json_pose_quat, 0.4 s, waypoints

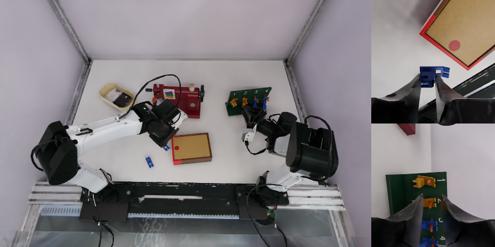R 332 -259 117, 60 79 -14, 24 -1 97, 24. L 192 88 101, 22 -20 -96, -71 -71 -1, 19. Camera -147 -22 874, 48 2 -88, 2 -100 -1
{"right": {"position": [0.332, -0.259, 0.117], "rotation": [0.149, 0.312, 0.689, 0.638], "gripper": 0.024}, "left": {"position": [0.192, 0.088, 0.101], "rotation": [0.051, 0.913, -0.380, 0.140], "gripper": 0.019}}

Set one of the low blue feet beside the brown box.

{"right": {"position": [0.333, -0.258, 0.117], "rotation": [0.146, 0.310, 0.691, 0.636], "gripper": 0.023}, "left": {"position": [0.216, 0.112, 0.063], "rotation": [0.074, 0.866, -0.467, 0.161], "gripper": 0.000}}
